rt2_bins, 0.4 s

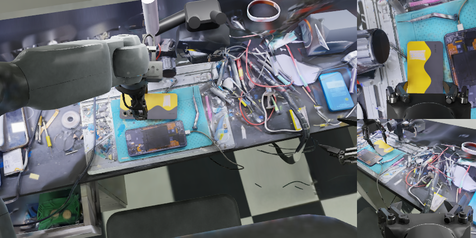R 304 -421 112, 56 50 -66, 64 -77 -4, 89. L 490 19 21, 3 -9 -99, -99 16 -5, 75. Camera 114 -9 958, 32 -6 -94, -17 -98 0

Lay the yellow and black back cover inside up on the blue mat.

0 141 157 156 126 151 204 0 109 128 158 92 128 130 63
